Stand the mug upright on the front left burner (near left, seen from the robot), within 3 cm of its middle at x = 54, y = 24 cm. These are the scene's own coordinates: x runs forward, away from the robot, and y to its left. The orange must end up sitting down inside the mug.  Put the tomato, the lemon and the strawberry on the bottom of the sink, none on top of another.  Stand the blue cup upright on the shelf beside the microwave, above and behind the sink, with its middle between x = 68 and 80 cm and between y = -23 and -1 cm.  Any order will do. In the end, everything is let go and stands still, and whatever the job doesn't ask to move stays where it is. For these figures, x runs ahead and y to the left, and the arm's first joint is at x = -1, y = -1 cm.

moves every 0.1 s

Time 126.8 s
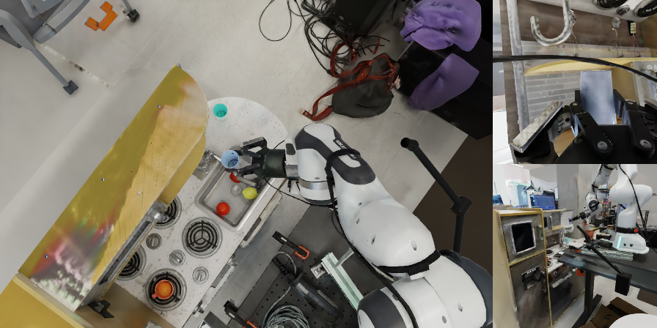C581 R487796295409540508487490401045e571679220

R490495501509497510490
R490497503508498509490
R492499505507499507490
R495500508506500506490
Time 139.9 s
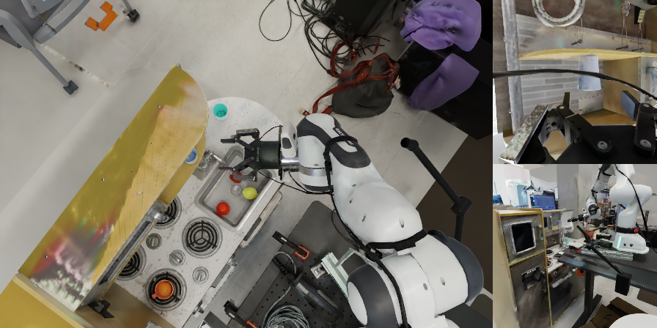C581 R481797300403526504496499400071e569687228

hold
hold
hold
hold
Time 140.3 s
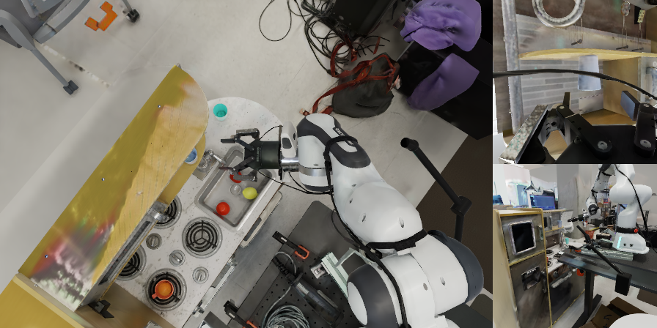C581 R481797300403526504496499400071e569687228

hold
hold
hold
hold
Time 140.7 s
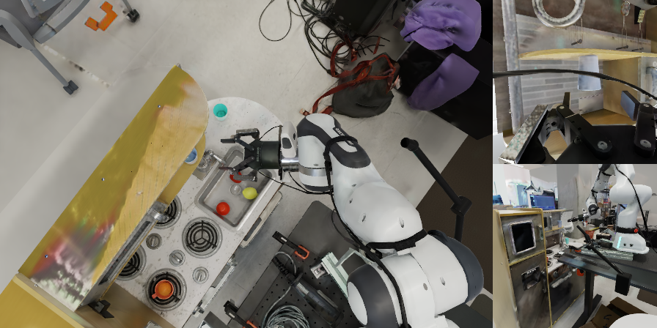C581 R481797300403526504496499400071e569687228

done
